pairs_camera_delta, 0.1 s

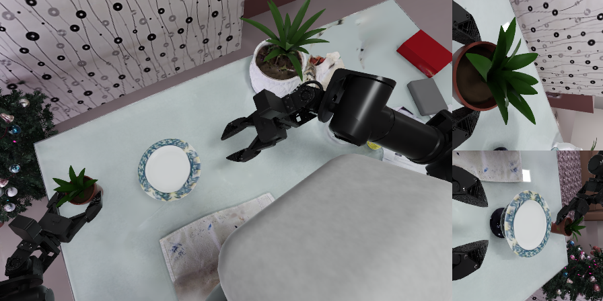R 1 -7 677, -74 38 55, -25 -92 29, 50. L -426 115 779, 23 -70 68, 97 25 -8, 79. Camera 858, 0 -31 -95

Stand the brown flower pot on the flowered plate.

R: position x=+0 y=+0 z=+0 grip=-1 | L: position x=+0 y=-7 z=-15 rotation rx=+0.4 ry=-0.2 rz=+0.1 grip=-41
